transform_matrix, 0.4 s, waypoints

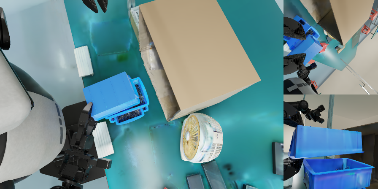R 187 38 247, 53 85 2, 9 -3 -100, 62. L 321 320 413, 15 -93 -32, -73 -32 60, 33. Camera 321 -160 952, 8 25 -96, 95 -31 0
right matrix: 0.846 0.085 0.527 0.187 -0.526 -0.032 0.850 0.038 0.089 -0.996 0.018 0.247; gripper: 0.062
left matrix: 0.665 -0.732 0.148 0.321 -0.148 -0.324 -0.935 0.320 0.732 0.600 -0.323 0.413; gripper: 0.033

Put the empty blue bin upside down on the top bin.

right matrix: 0.829 0.018 0.559 0.185 -0.560 -0.004 0.829 0.037 0.017 -1.000 0.007 0.237; gripper: 0.022
left matrix: 0.666 -0.731 0.149 0.321 -0.150 -0.327 -0.933 0.320 0.730 0.599 -0.328 0.413
